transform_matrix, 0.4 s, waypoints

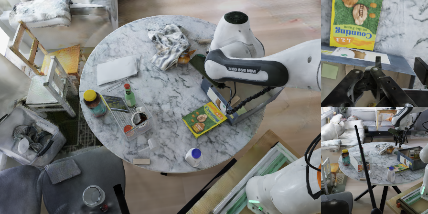R 476 -113 214, 4 0 -100, 100 -1 4, 52. Camera 220 382 971, 35 -29 -89, -64 -76 0
matrix: 0.005 0.999 0.037 0.476 1.000 -0.005 0.000 -0.113 0.000 0.037 -0.999 0.214; gripper: 0.052

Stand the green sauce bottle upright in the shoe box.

matrix: 0.086 0.996 -0.001 0.593 0.996 -0.086 -0.006 0.026 -0.006 -0.001 -1.000 0.232; gripper: 0.057
